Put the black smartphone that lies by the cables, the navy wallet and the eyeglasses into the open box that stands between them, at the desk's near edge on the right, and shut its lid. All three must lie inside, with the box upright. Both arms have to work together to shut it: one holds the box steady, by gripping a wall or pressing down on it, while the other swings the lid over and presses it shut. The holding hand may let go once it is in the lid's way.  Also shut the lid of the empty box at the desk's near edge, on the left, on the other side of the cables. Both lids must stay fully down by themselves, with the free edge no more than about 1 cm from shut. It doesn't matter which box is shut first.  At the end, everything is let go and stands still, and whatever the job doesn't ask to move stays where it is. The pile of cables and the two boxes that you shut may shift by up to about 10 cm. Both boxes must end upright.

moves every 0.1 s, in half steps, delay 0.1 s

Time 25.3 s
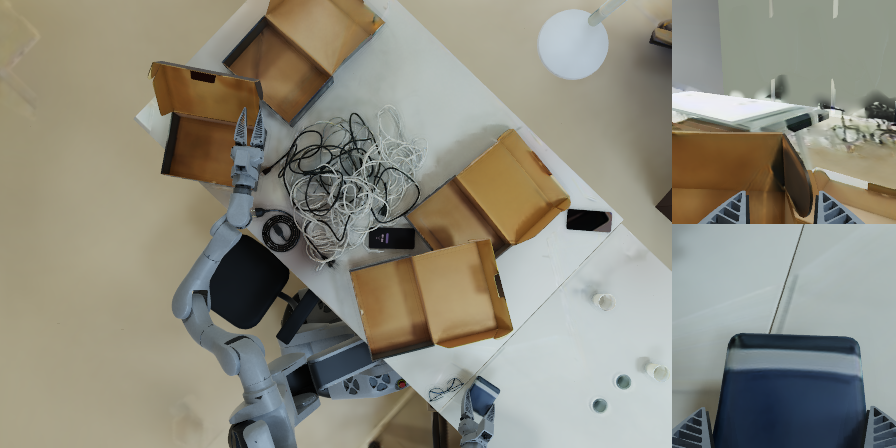C589 R614990103530581551588497453094e514933029 L422923351506516598600504493039e364921195 E500530

R487490508503494499490 L507468511494500500500
R487492508 L506474508
R489492507502496501490 L506478508496502499500
R492494504 L505484506
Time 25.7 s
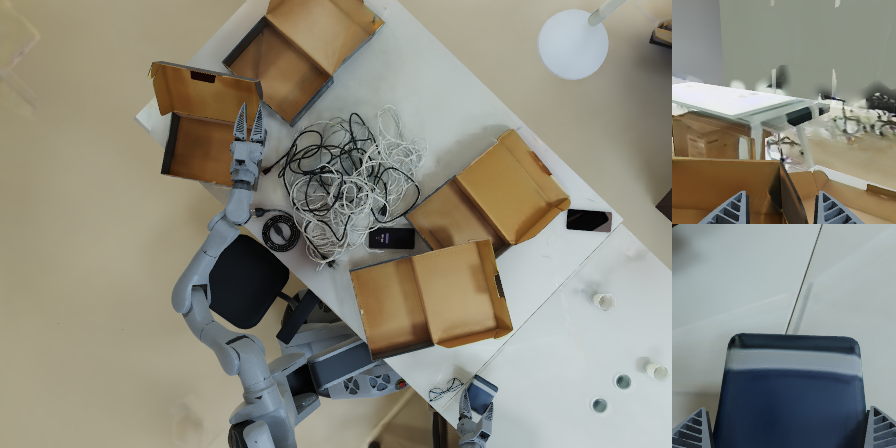C589 R612988104529580553590497456094e514933028 L423917353506520598600504493039e365918199 E500530

R494494505 L505486506e509500511
R494494506500496500490 L505486504497500501500e509500511
R494494506 L503484505496500499500
R494494505 L505484506
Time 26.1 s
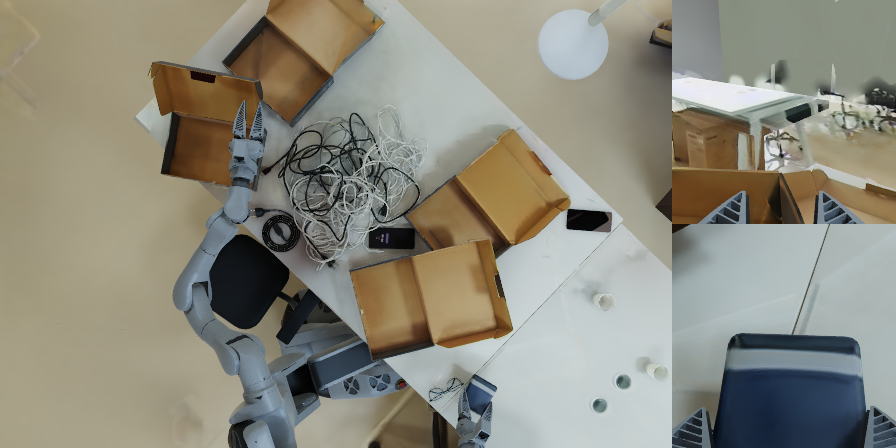C589 R611987105528580553590497457094e514933028 L423914354506522597600504493039e366917201 E500530

R494496505 L503490503
R495498503 L502494501
hold
hold
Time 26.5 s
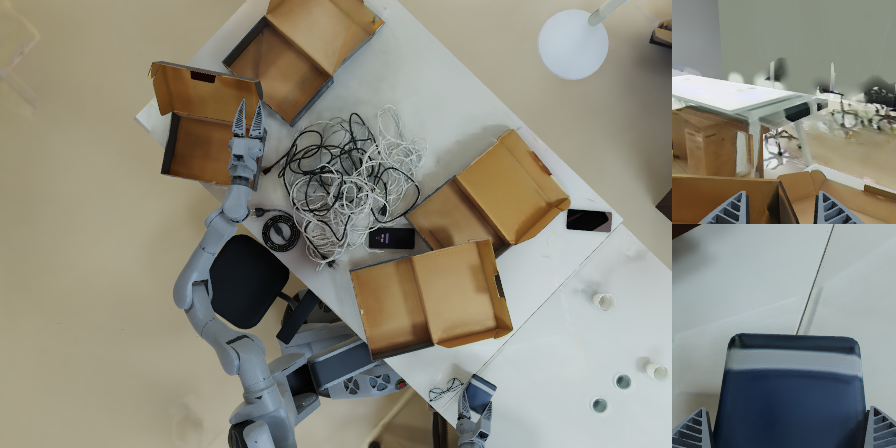C589 R610986105527580553591497458094e514932028 L424913355507523597600503492039e367916202 E500530

hold
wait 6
R477494512500492500490 L492500525496498501461
R453488523500484500490 L483498549489498503461
R439488529500480500490 L483494562489500503482
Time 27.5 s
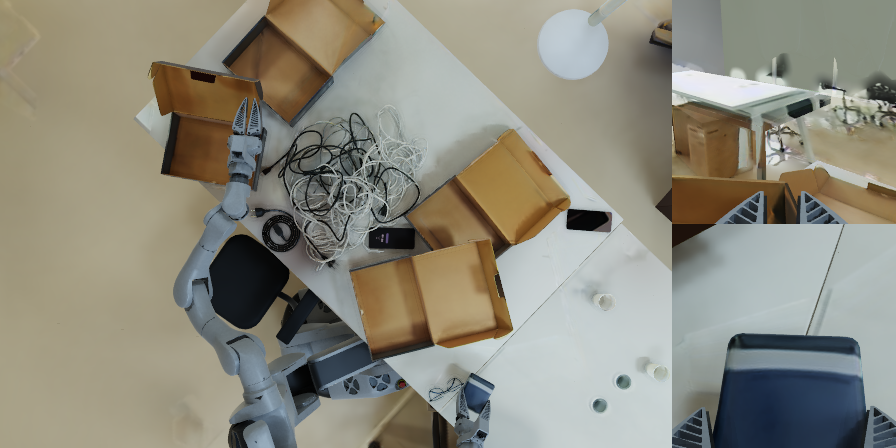C589 R607985107525580554592497461094e514932027 L422913358506525597600503493009e368914205 E500530

R436490530498478499490 L485494562489500503500
R433490531497478501490 L482496564487500502500
R433488531497480501490 L484494564487500502500
R435486532498480499490 L484498564489500503500
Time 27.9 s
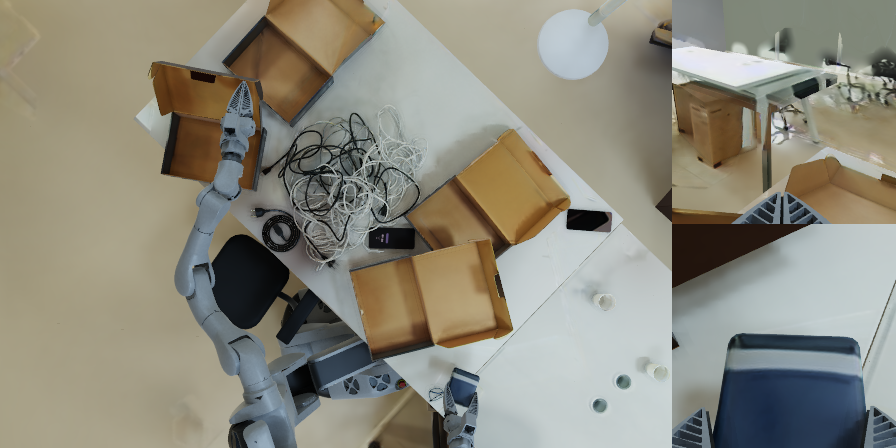C589 R594982113517580557597497475094e513931023 L417913371505534594600503493000e372903214 E500530

R435488532498478499490 L480498563491498503500
R435490532497478501490 L483508562491498503500
R439486533498480499490 L489516562492500504500
R441484534498480499490 L497528556
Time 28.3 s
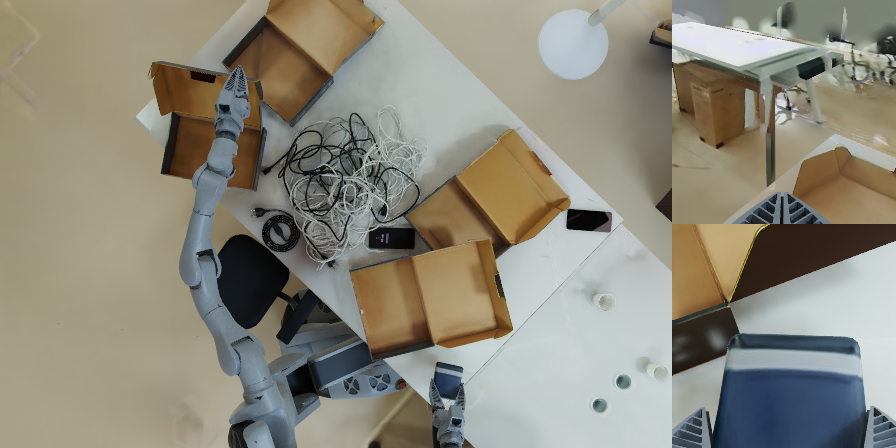C589 R581980119508581558599497489094e513930022 L414915384505542591600503494000e381891223 E500530

R439488535498478499490e513480493 L503540549
R442488536498478499490e514478494 L499524510499498502500
R451482535499480497490 L494502471497498501500
R448484538501480498490 L494502446494500500500
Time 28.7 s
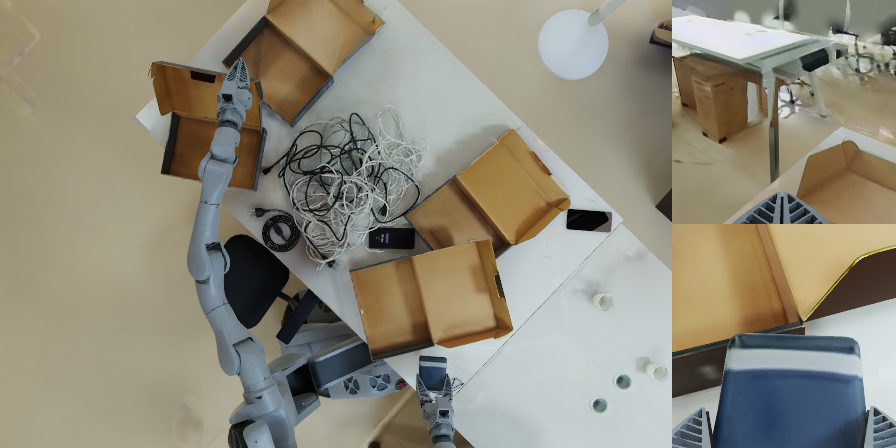C589 R568978126499582557600498504094e514927021 L414920389504543590600504494000e387887227 E500530

R443488541501478498490 L489506436493500502500e455552471
R445492543501478498490 L489506434493502502500e461554471
R446490546501478498490e523482513 L489508434494500500500
R448492547501478498490e526480517 L485514433493500502500
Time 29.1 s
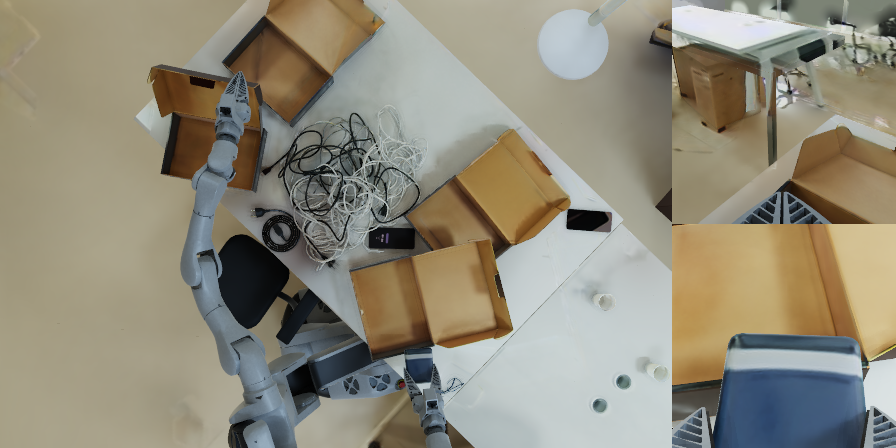C589 R556977133490582556598499518094e516927023 L413918377504546589600504494000e379895221 E500530

R458488546501478496490 L488518431491500501500
R457494551501478498490 L489524429489500501500
R454498555501478498490 L491528428491502501500
R457498556503478499490 L491532428491502501500
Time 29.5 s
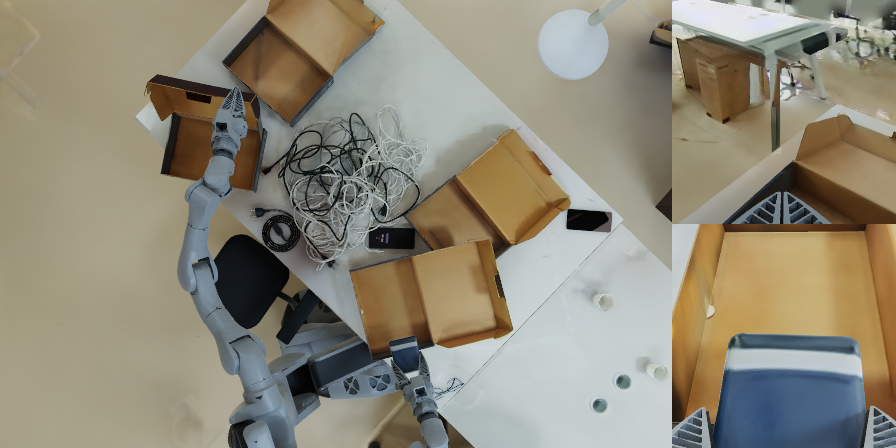C589 R545977142482582554594499533094e521925028 L411917365503548588600504494000e373902216 E500530

R457500556503478499490e525486535 L493536429491502501500e466518462
R457504556503480499490e527482536 L494540427491502501500e460512454
R466496556503480497490 L491546428492502504500
R465512552503480499490 L489546429494502505500
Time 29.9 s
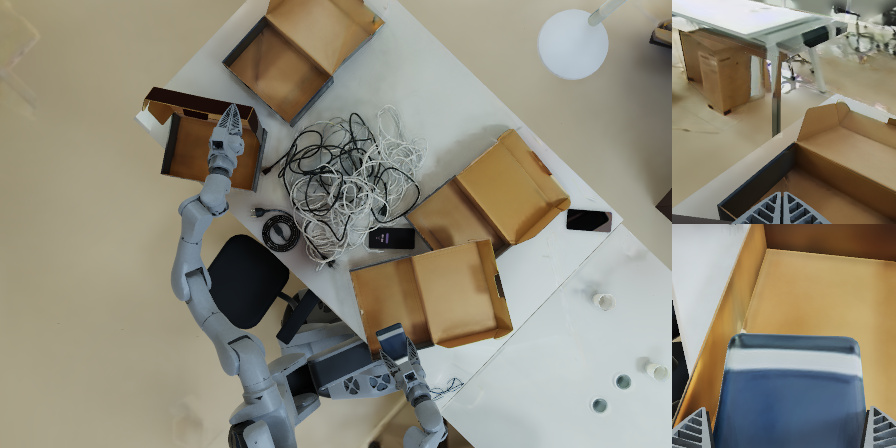C589 R535978153474582552588499547094e525924035 L408917351503549587600503495000e367907208 E500530

R466528548501482498490 L490548427492502504500
R478548531501488498490e505502523 L489546429493504502500e458502440
R489558515501494498490e499504508 L487526437e452486434
R505560506 L476524438497502503500
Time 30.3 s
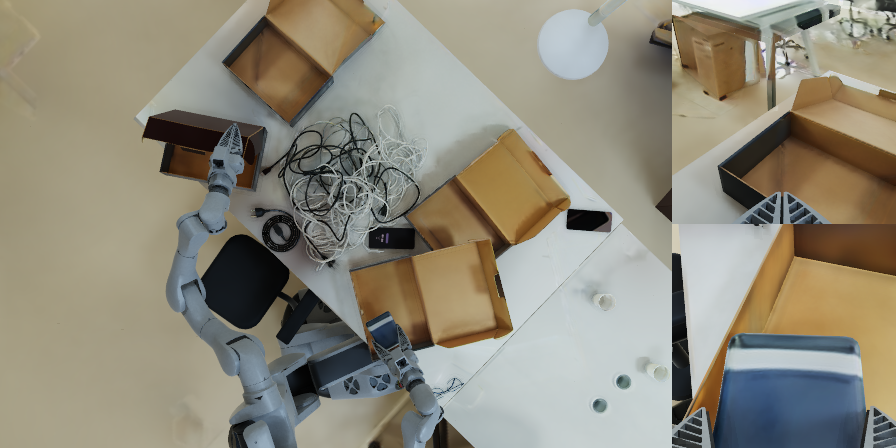C589 R529986160469581549583498556094e526925042 L408925338505552585600504492000e362912198 E500530

R504564501 L480526439496504501500
R498558499 L481530441496506501500
R498548499 L483534440496506501500e464478430
R497536501 L483534442497504503500e460466427
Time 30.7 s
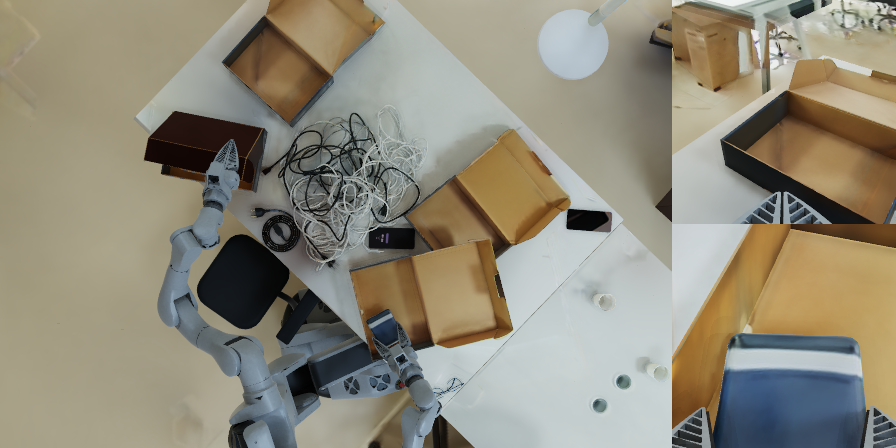C589 R530996161470581549583497556094e524928042 L405930326508554584599504488000e356912187 E500530

R498530499e501500503 L480534443497504503500
R498522499e503496503 L493514489497500501500
R504512501 L496492539502496501500e497468529
R504510501 L511502558e503470543
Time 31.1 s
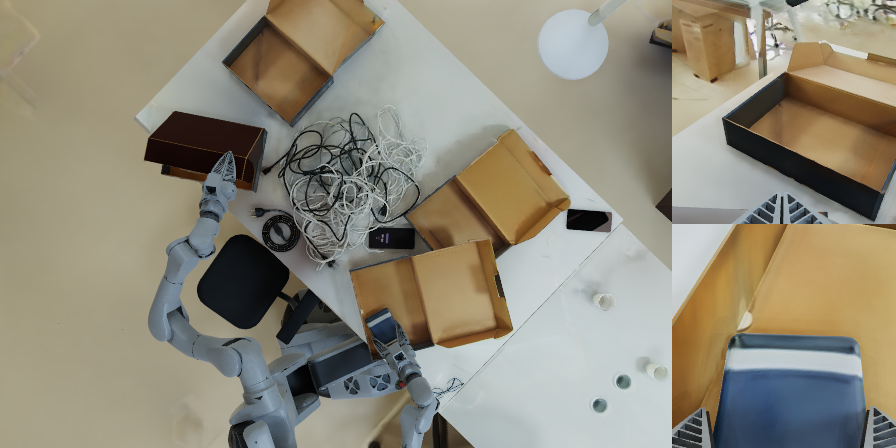C589 R529999161469581549583498556094e523929042 L403934320509555583599504487000e352909178 E500530

R502510501 L504520560
R500508500498498499517 L498534518497502501500
R500506500498498499517 L492542479497504501500
R501504498498500499515 L485550460497506503500
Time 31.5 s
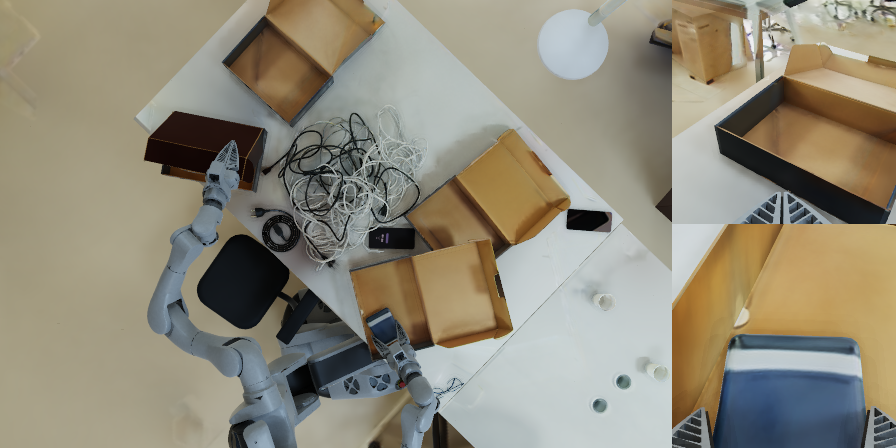C589 R530999161469582549583498556100e523929042 L404938327510556583599504485000e352906183 E500530

R503504499 L482554457496506501500
R503478499 L483558461496506501500
R501450498 L484560465496506501500
R500428500 L488558473497506501500
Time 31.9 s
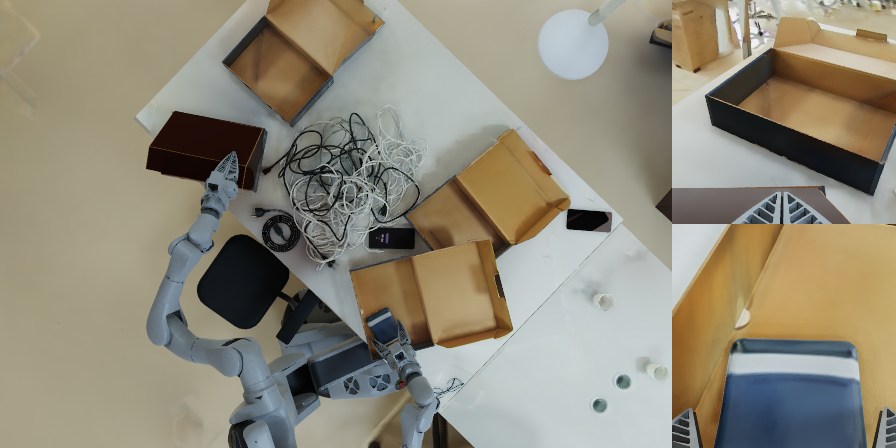C589 R529999161469582548583498556108e524928042 L403949319514558580598504480000e350908174 E500530

R504422501 L488556477497504503500
R506444502503500499500 L493538483
R506444502 L497540489497504501500
R503432499e521462494 L499552491497508501500
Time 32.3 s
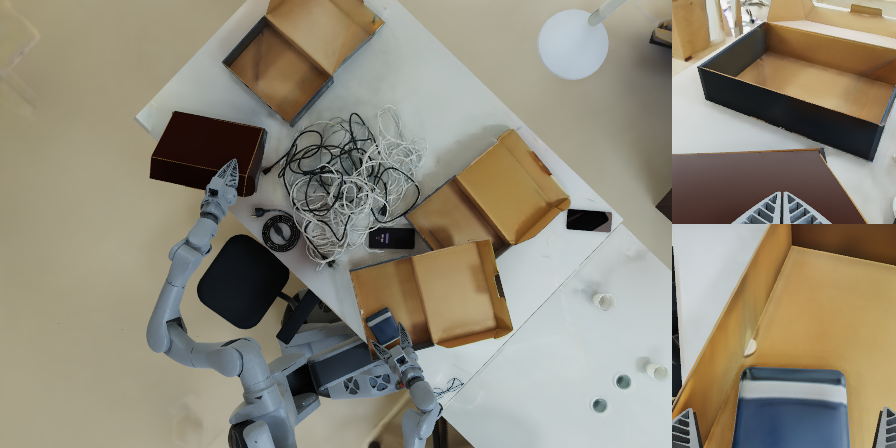C589 R529987161469582549583498556108e527923042 L402959315516560578597504476000e350909170 E500530

R504444501502500501500e518464495 L494542492
R506476500 L494544494497504501500
R503496499 L500558494495506503500
L498562493495506503500
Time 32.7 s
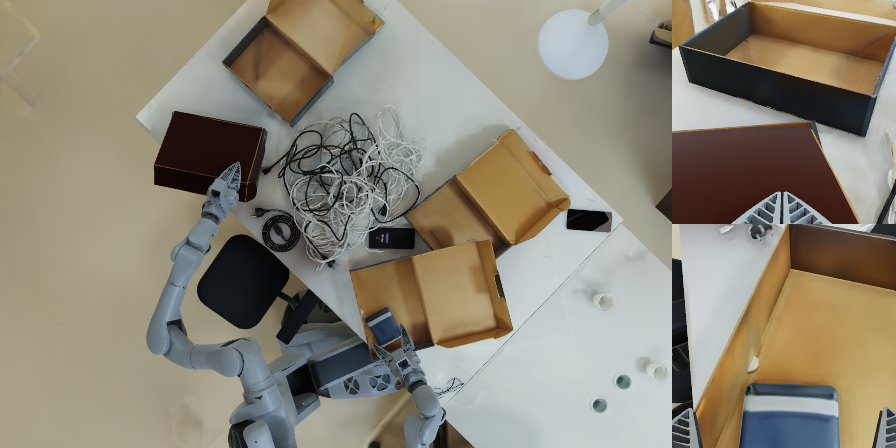C589 R530979161469581550583497556108e530919041 L403969313520562576596504472000e350910169 E500530

L499556496497506501500e506514502
L499546497499506502500e506514500
L501538498497504501500
Re506488495 L501528498
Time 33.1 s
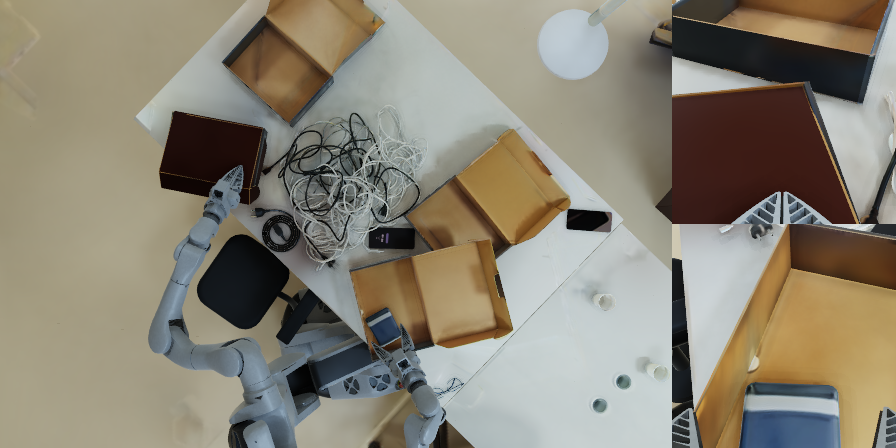C589 R530979161469581550583498556108e530919041 L403980312522564573594505467000e351911169 E500530

Re506486495 L503520499500502500500
R506496502 L502516501
L500514500500502500500
L500510500
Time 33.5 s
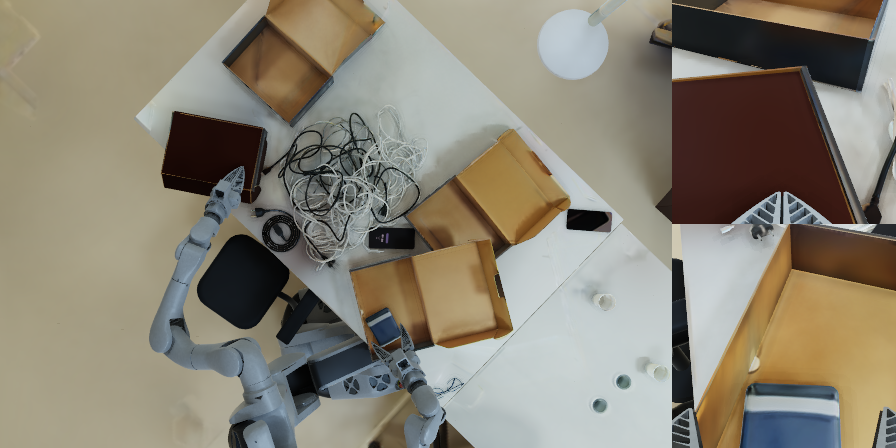C589 R530979161469581550583497556108e530917041 L403984312523565573594504466000e351912170 E500530

L500508500
L499508497
L499508497
L502486494
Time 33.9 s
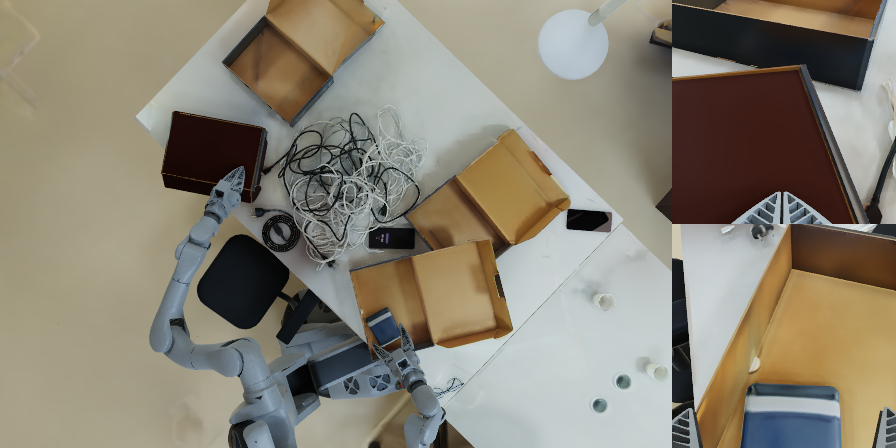C589 R530979161469581549583498556108e530917041 L403985312524564573594504466000e351912170 E500530

L505466491
L507454490
L507460490
L505468491
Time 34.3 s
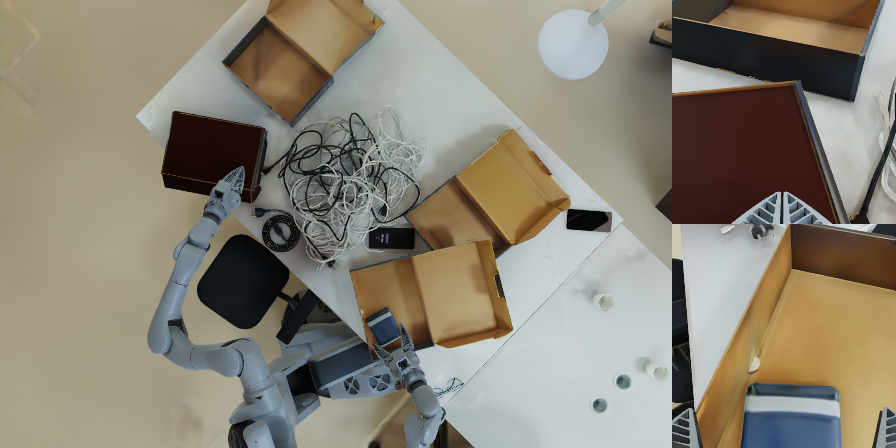C589 R530979161469581549583498556108e530917041 L404978311524565573594504466000e350910169 E500530

Re505490497 L504476493
Re505488497 L504480495
R506496500 L503482497
L503484497
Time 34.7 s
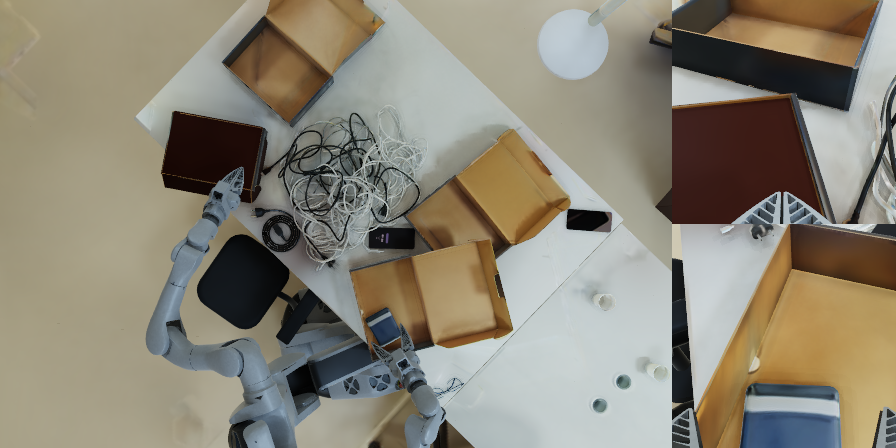C589 R530979161469581550583498556108e531916040 L405973310523565572594504466000e350909168 E500530

L505486497
L505488497
L503488497
L503486497
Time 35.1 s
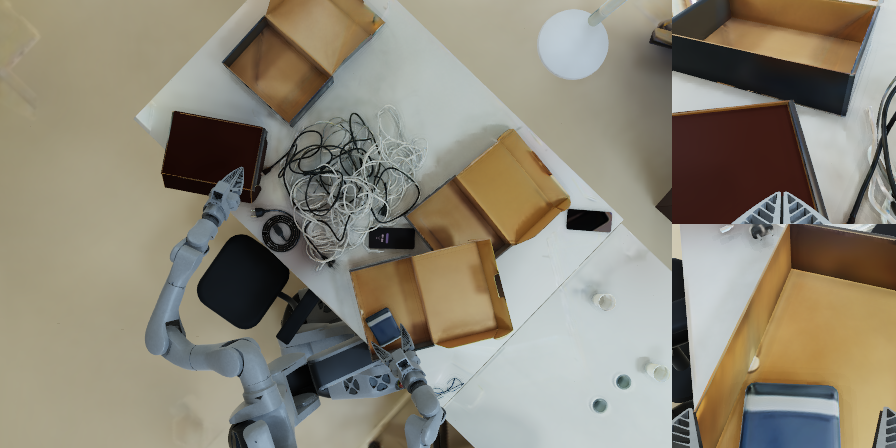C589 R530979161469581550583498556108e531916040 L405970309523565572594504466000e349908168 E500530

L503492497
L503496499
hold
hold
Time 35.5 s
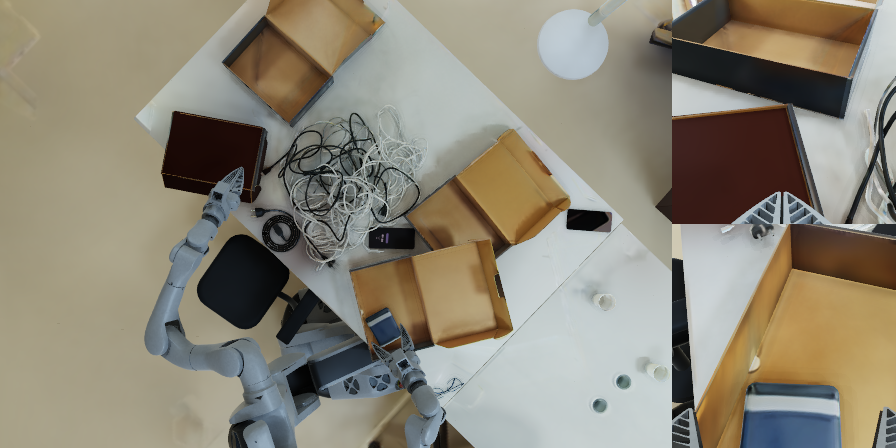C589 R530979161469581549583498556108e531915040 L406969309523565572594504466000e349908168 E500530

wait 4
R507500492500506500460 L524500489503510497540
R516500484500512500460 L547500477508518494540
R520502477500516500478 L553502471511520493540
R520502477502516501500 L556500469511522493540
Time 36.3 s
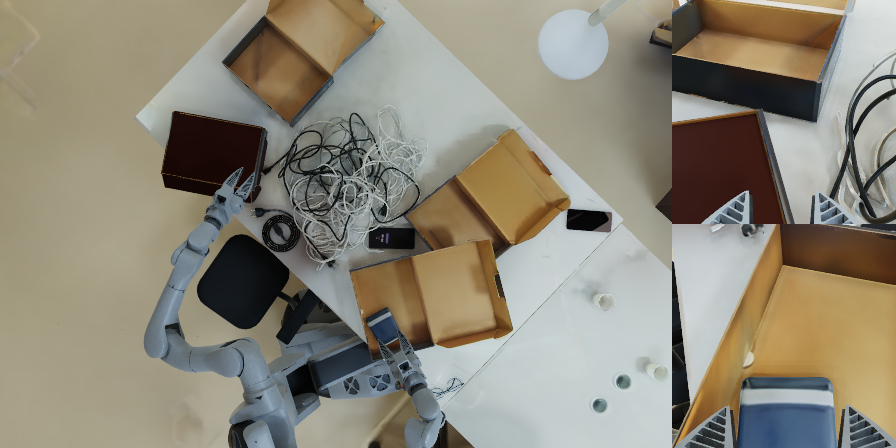C589 R532979159472581551586497551065e530915037 L413968306532562572591503458040e349907166 E500530

R521504473502518501500 L556500469509522492540
R522504469499518502500 L556500469509522490531
R523506467499518502500 L558500470511522491516
R524504470500520500500 L556500469511520491506
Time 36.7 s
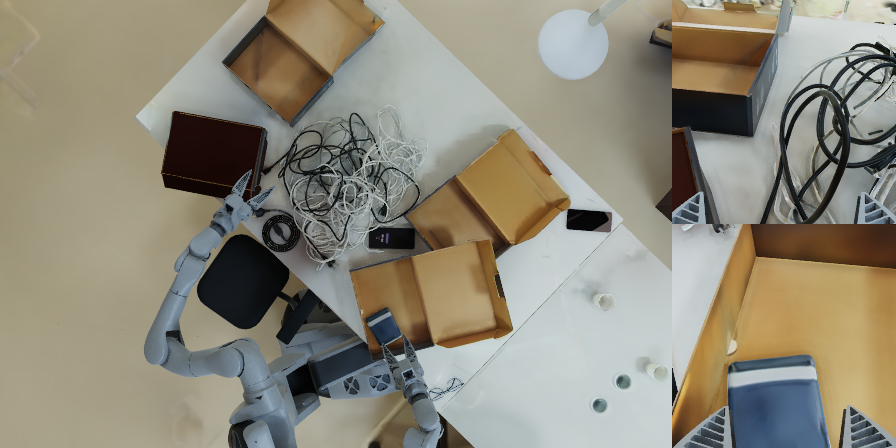C589 R537979154478580555591497540067e527916030 L426968299548554569582501443089e349908161 E500530

R522504469500520500500 L556500469511520491500
R522506469500520500500 L557500472511522491500
R525506468499520502500 L557500472509522492500
R523508467499520502500 L557502472509522492500e512528502
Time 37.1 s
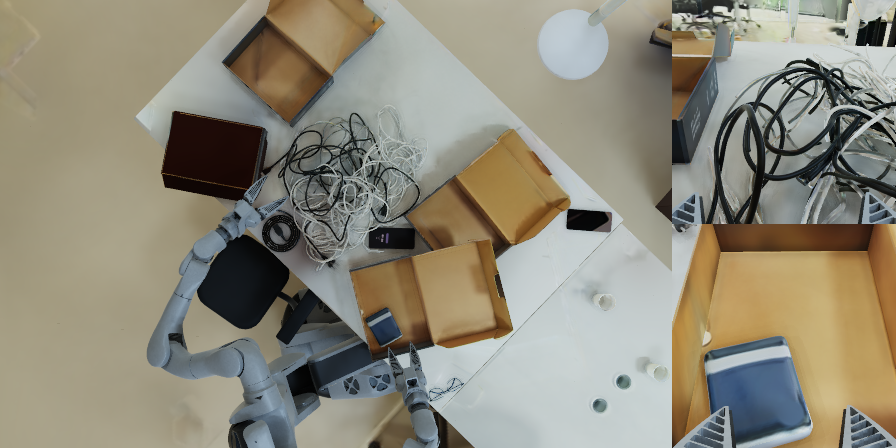C589 R542979149486580559596497527067e523917024 L439968292561546564572500431092e350911160 E500530

R525506468498520499500 L561502471509522492500e513530504
R523508467498518499500 L563500472509520492500
R522508469499518502500 L561500471508520496500
R522508469499520502500 L561500471507520498500
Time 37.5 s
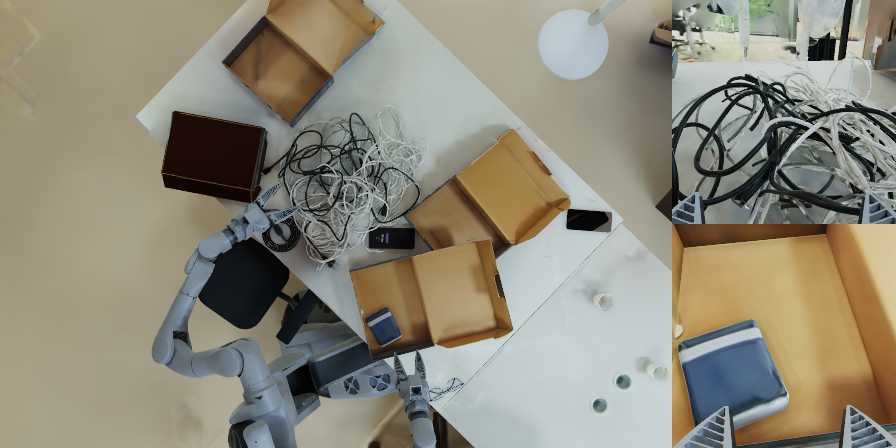C589 R548980144494580560599497513067e520917018 L451968285573539556561501421092e352915161 E500530

R524508470498520499500 L562502469505520497500
R522510469498518499500 L564502470504520499500
R522510469497518501500 L564502470504520501500
R522510469497520501500e481510486 L565502468504520501500
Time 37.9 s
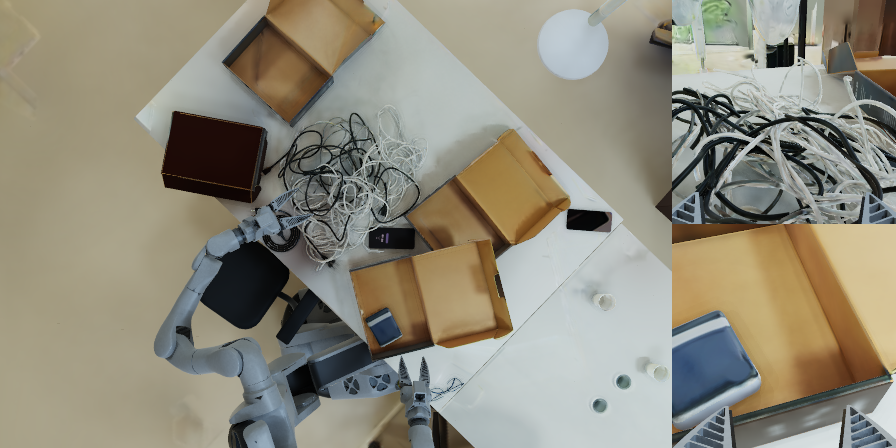C589 R553980138503580560600497499067e516917014 L464968278580537546549503413092e353917166 E500530

R524508470499520502500e481510486 L565504468504520501500
R516516469499518504500 L564504470503520503500
R522514469497520501500 L564504470503518505500
R524512470497520501500 L563506467502518507500e512510535
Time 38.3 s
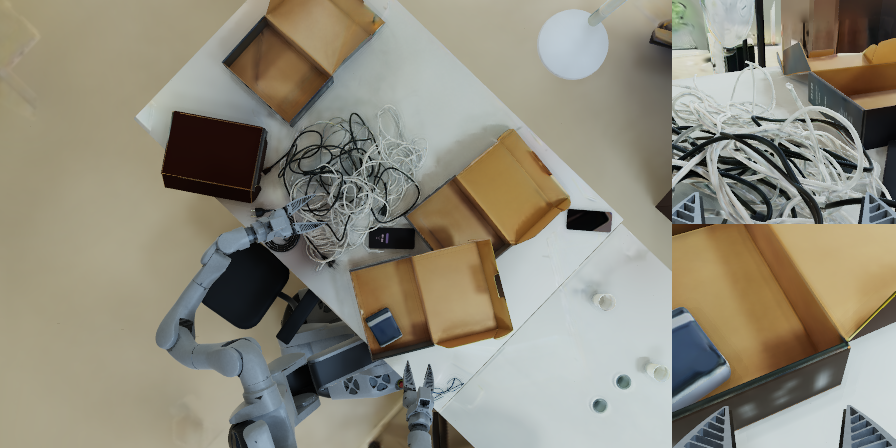C589 R559981133511580559599498485067e513918012 L477968271585538536537505407092e354918173 E500530

R522512469497518501500 L565504466501518509500
R524512470497520501500 L567504467500518508500
R526512470496520501500 L565506466499518510500
R524512470496520501500 L565506466499516510500
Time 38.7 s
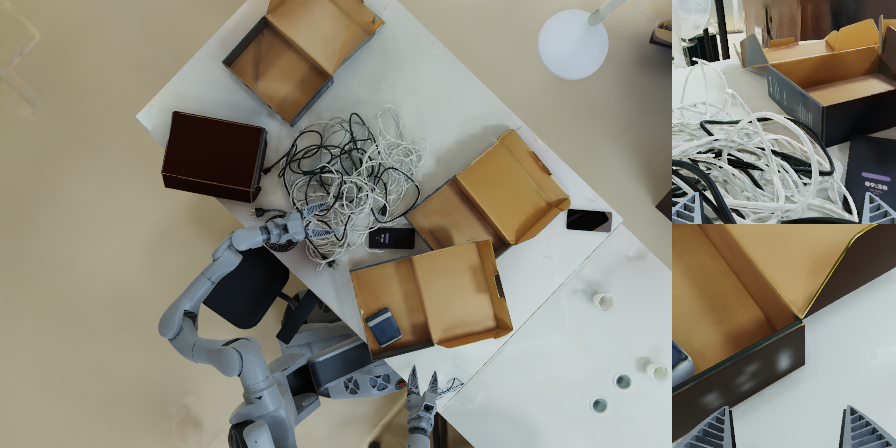C589 R564983128519581556596498471067e511918010 L489970264587543525525507403092e357918181 E500530

R525510472497520501500 L565504466498516512500
R525512472497520501500 L565504466498516512500
R527512473497520501500 L568502465498518512500
R527512473497518501500 L568502465498518512500
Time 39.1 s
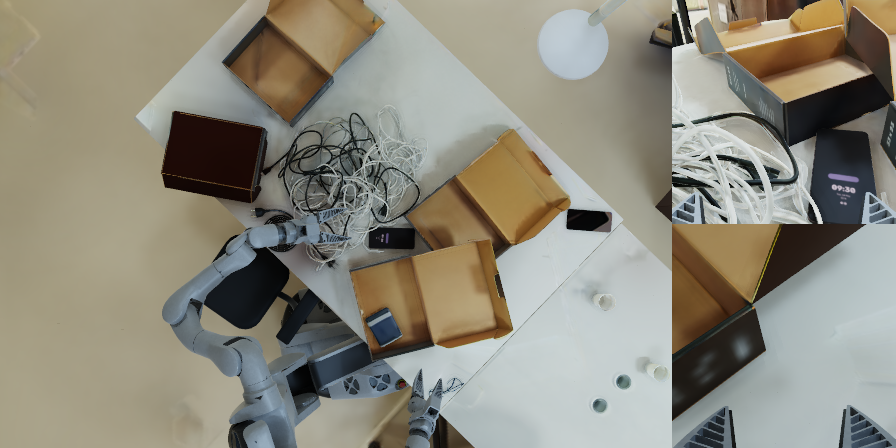C589 R570985123526582551590498457067e510919009 L502971257585551515514507401092e361917193 E500530

R527510473497518501500 L567502469498516512500e542502561
R526508477498520499500 L564506470498514512500e548504559
R526510477498520499500 L565510472500512513500
R524512478499520502500 L564516476500512515500
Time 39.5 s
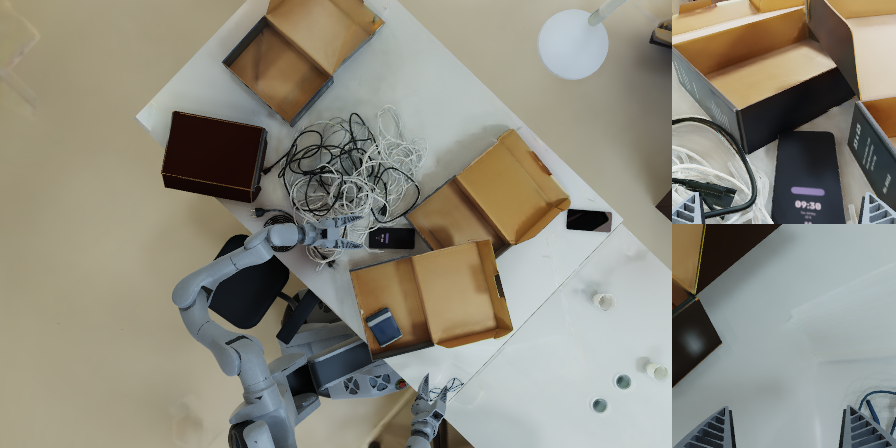C589 R575987117533583545584497445067e509920009 L515973250581559505503506400092e370917206 E500530

R526512477499520502500 L560518481500510515500
R526512477500520500500 L556520488502506515500
R524512478500520500500 L551524491502504515500
R519514481500518500500 L550524495502502515500
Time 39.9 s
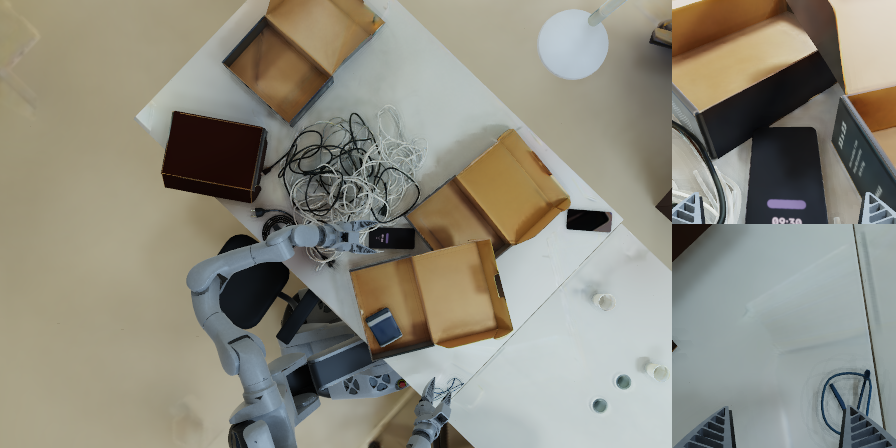C589 R580990112538584540575497434067e508921009 L526979245574568500496505400092e382915217 E500530

R516516482500518500500 L548526500502500515500
R514518481499518502500e493522510 L547526504502500515500
R507512490499510502500e495518509 L529510507501500509500
R502514494499506502500 L527506508502500507500
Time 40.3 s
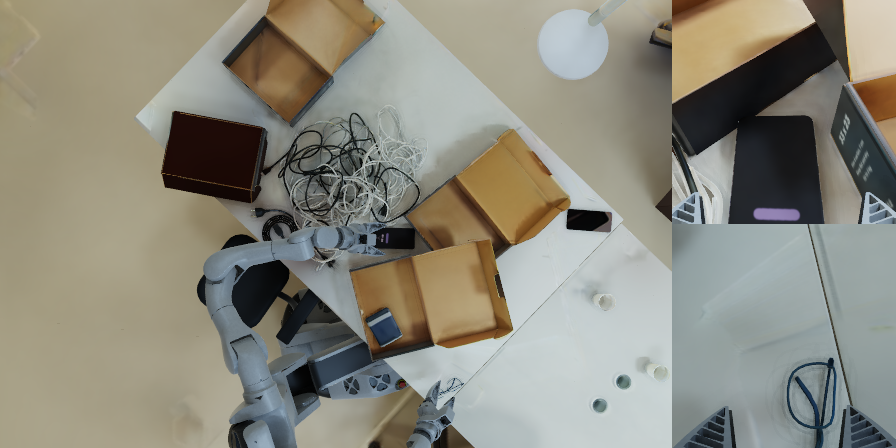C589 R584992108543584534566497425067e507924010 L534987244566576500495504400092e395914226 E500530

R503514490499508502500 L527520502501498509500
R505512491500508500500 L528516505501498509500
R502508494 L521502507
R499508496500504500500 L517502507501500503500
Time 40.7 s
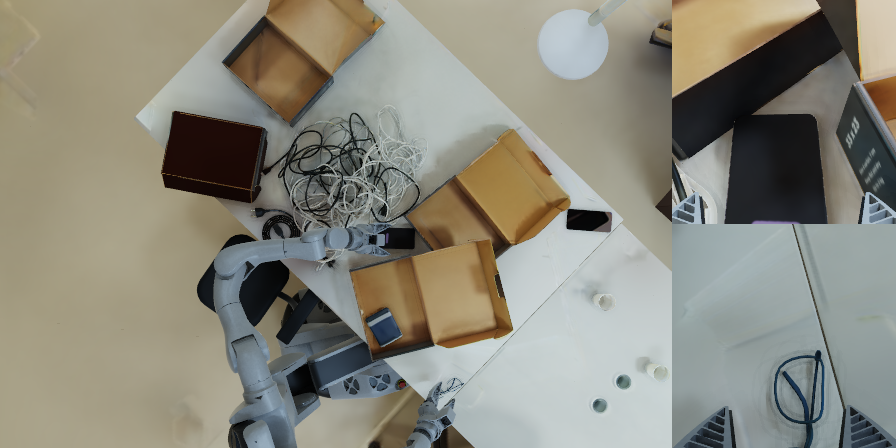C589 R586995107544584532562497422067e506925010 L538991244561579501495505400092e403913229 E500530

R502506494500506500500 L514510502501500504500e525482514
R501506496 L514508502501498504500e527478515
R501506498499502502500 L515504507503498503500
R501506498500504500500 L513504504501500503500
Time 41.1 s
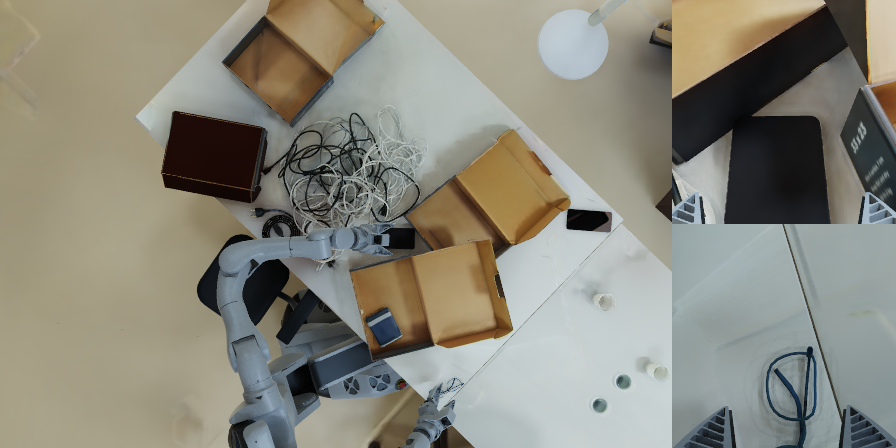C589 R586996105545584530559497420067e505926010 L540993244558581501495505400092e408910231 E500530

R499506497 L512506502501500504500
R496508499500502500500 L512506502
R499506497 L511500504e516482509
L507500504e510482507
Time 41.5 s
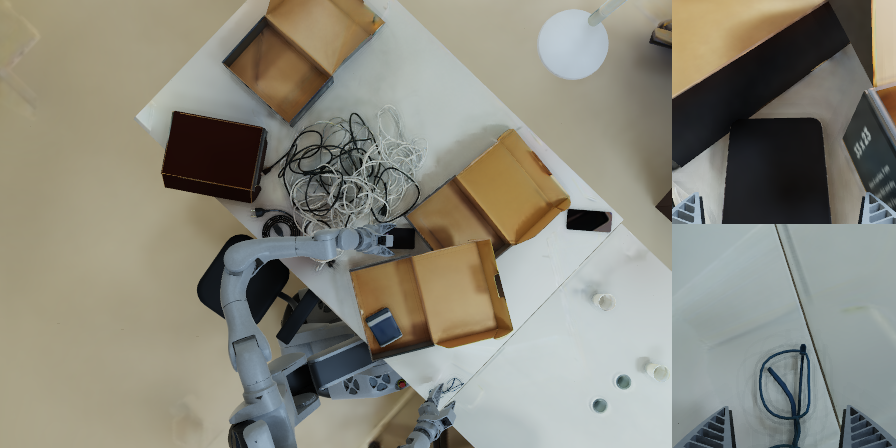C589 R587996105546584529557497418067e505926010 L542995243556583501495505400092e411909232 E500530

L502500507
hold
hold
hold
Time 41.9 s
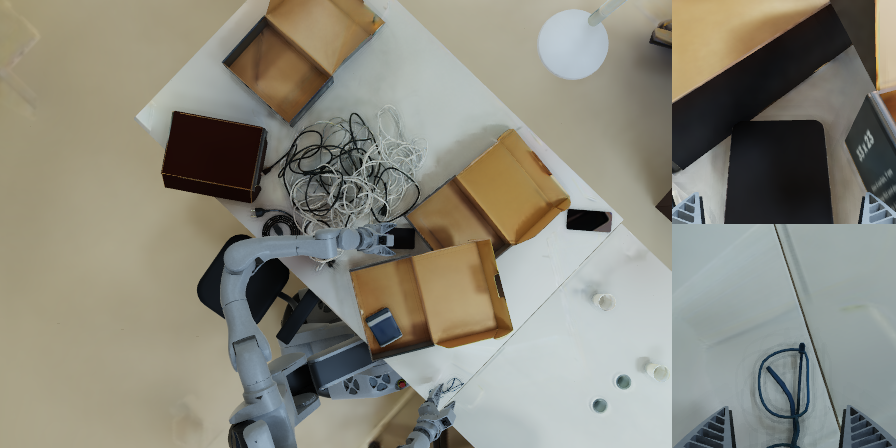C589 R587997104546584529557497418067e505927010 L542995244556583502495505400092e412907233 E500530

hold
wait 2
R503500505 L504502501499500502500
R506502508 L510504501
R508506507 L516498501
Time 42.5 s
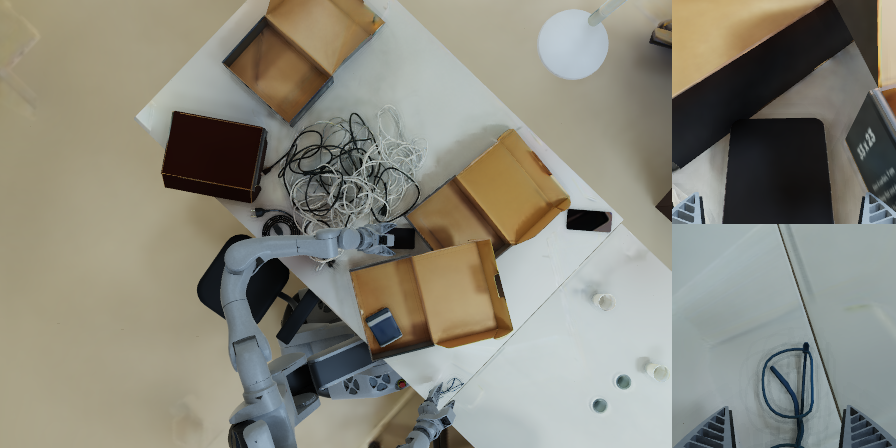C589 R586997105546584529558497418067e505927011 L543996244555583501495505400092e413907233 E500530

R509504505501502498500 L515500500
R509504505 L514500502500498500500
R507506504 L514502502
R507508504 L515500500e513492504
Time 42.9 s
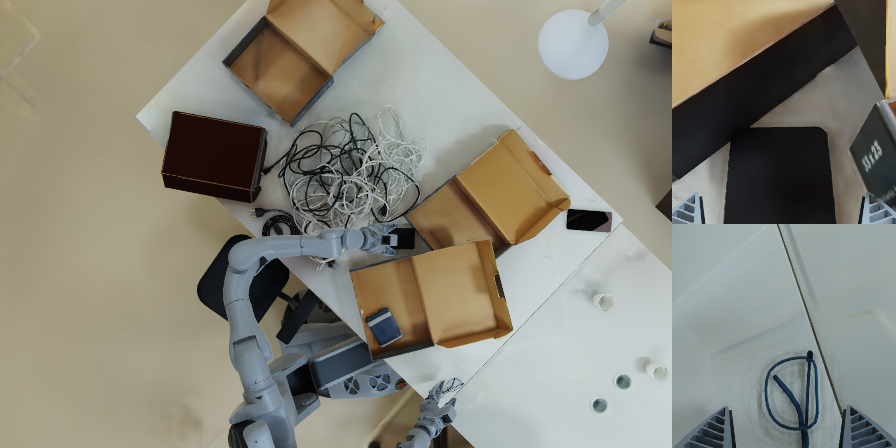C589 R588998107546584529557497418067e505928012 L545997244555583502496505400092e416908234 E500530

R509506505501500498500 L515502500498498499500e513490504
R511504505e504494499 L516498503
R508504502e505492497 L514496502
R515496500 L510500501
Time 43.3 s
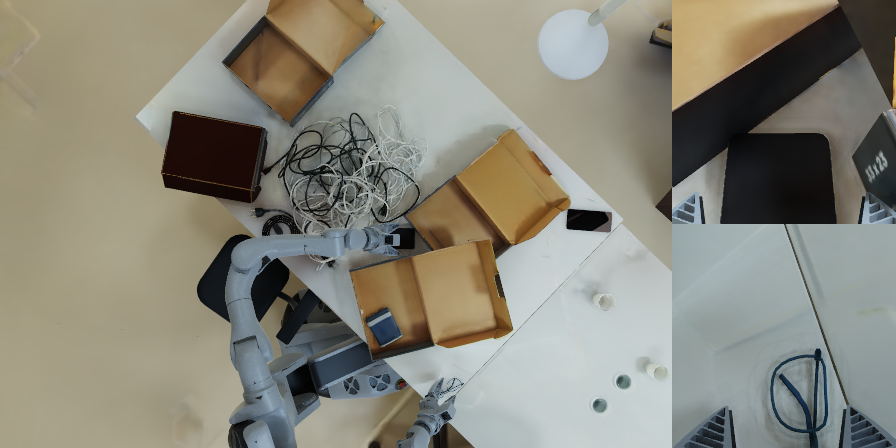C589 R588999108546583530557497418067e506929013 L547998244555584502496504400092e418907234 E500530

R510502501 L508506500
R508506502 L506510500
R510504503 L506510500
R510504503 L506510500
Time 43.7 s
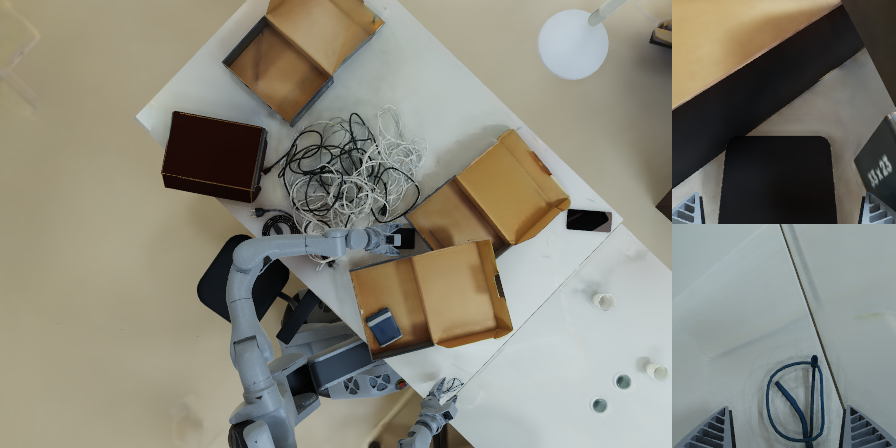C589 R590999109547583530557497418067e506929014 L548999243555583502497504400092e419908234 E500530

R508506502 L508510502
R508506502 L508508502
R508506502 L506506500
R510508503 L504508499
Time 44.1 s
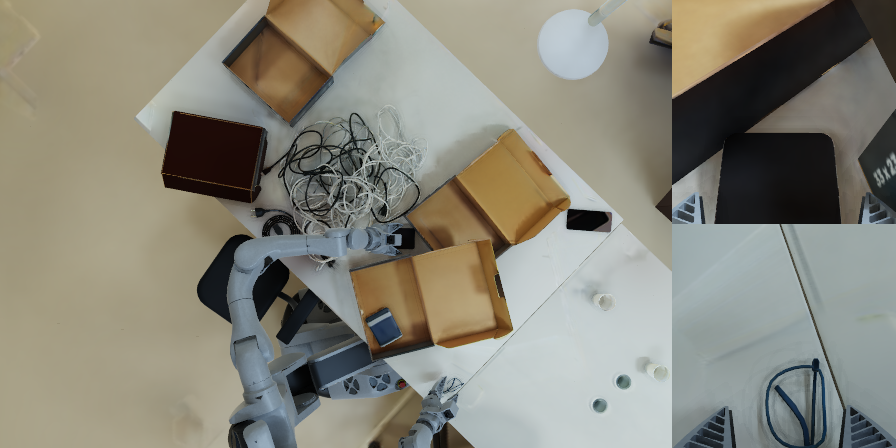C589 R591999110547583530557497418067e507930015 L549999244555583502497504400092e420909234 E500530

R508508502 L502510501
R508508502 L502506501
R508508500 L502504501
R508506500 L500504500
